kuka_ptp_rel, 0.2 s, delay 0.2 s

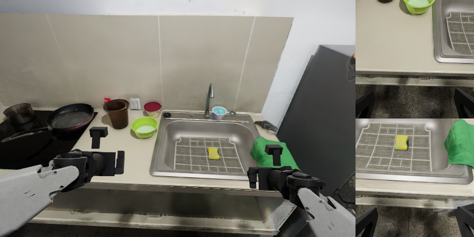R joints -2 -37 13 127 -79 -54 -60, 541 -244 211, 74 -1 -68, 0 -100 1, 89. L joints 37 75 -49 -129 109 26 -57, 540 281 277, 73 -2 -69, -1 -100 1, 90. Torso joints -96. Base. Head 0 36. Camera 153 60 730, 81 -1 -59, 0 -100 1

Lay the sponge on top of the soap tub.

L: GRIP(89.4)
SET_base({forward 9.8, left 2.5, turn_left -0.11})
